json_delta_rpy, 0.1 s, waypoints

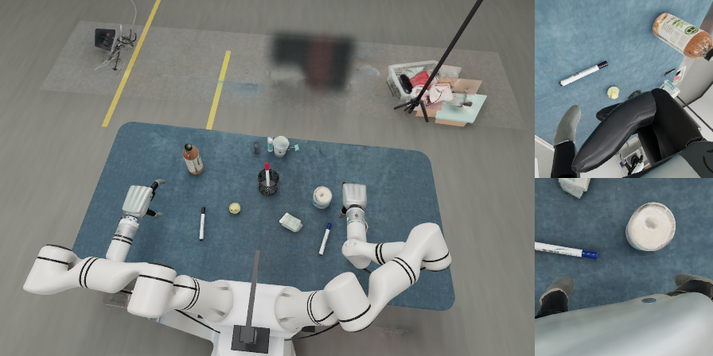R 415 -292 160, 14 20 -97, 99 -9 12, 105, tips 1 67 142, -2 163 141, -16 85 90, -29 92 71, -48 91 67. L 331 374 224, 43 -49 -75, 87 1 49, 103, tips 3 70 139, 11 162 138, 21 84 89, 45 91 98, 52 87 60. Camera -99 -32 1259, 47 3 -88, 10 -100 2

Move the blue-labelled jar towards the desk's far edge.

{"right": {"position": {"x": 32.4, "y": 30.9, "z": -23.1}, "rotation": {"roll": -6.0, "pitch": 4.4, "yaw": -1.0}}}
